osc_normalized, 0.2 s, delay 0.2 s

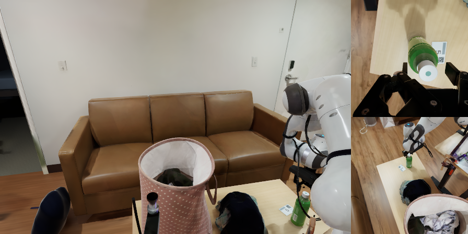R 474 320 196, 0 0 -100, 3 100 0, 68. Camera -488 -64 953, 43 82 -37, 89 -46 0

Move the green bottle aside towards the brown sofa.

[-0.001, 0.002, -0.003, -0.004, 0.000, 0.004, 0.37]
